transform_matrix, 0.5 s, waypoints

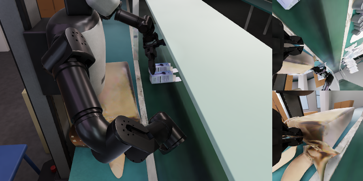R 149 -124 70, -56 61 -55, 33 -45 -83, 0. L 361 302 149, 1 -78 -62, -47 -55 69, 3. Camera 181 -809 818, 6 81 -58, 100 -7 0
right matrix: 0.759 0.330 -0.561 0.149 0.649 -0.448 0.615 -0.124 -0.048 -0.831 -0.554 0.070; gripper: 0.000
left matrix: 0.881 -0.474 0.006 0.361 -0.290 -0.549 -0.784 0.302 0.374 0.688 -0.621 0.149; gripper: 0.003

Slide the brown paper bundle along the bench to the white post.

right matrix: 0.758 0.318 -0.569 0.144 0.652 -0.377 0.658 -0.095 -0.005 -0.870 -0.493 0.091; gripper: 0.002
left matrix: 0.881 -0.473 0.005 0.361 -0.290 -0.549 -0.784 0.302 0.374 0.689 -0.621 0.149
